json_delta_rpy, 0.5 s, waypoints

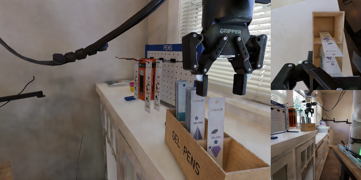R 446 -383 197, -9 -11 -99, -82 57 1, 70. Camera 163 -463 272, 66 70 -27, 73 -68 0

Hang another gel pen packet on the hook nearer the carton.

{"arm": {"position": {"x": -7.6, "y": -4.5, "z": -18.5}, "rotation": {"roll": -1.6, "pitch": 0.4, "yaw": 0.6}}}
